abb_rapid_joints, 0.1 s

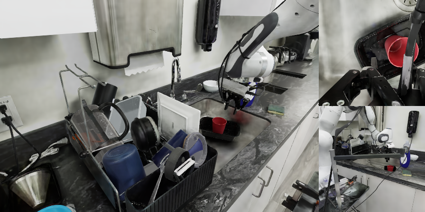R joints -21 30 -6 -114 10 150 54, 566 -283 186, 10 0 -99, 99 1 10, 46. Camera 173 512 640, 68 -57 -46, -65 -76 -2
MoveAbsJ [-21.0,30.4,-6.1,-114.4,9.9,149.7,53.6], vmax, fine, tool0;
g_MoveTo 45.9;

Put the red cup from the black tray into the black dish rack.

MoveAbsJ [-22.1,32.7,-5.1,-112.3,11.2,150.7,52.5], vmax, fine, tool0;
g_MoveTo 45.7;
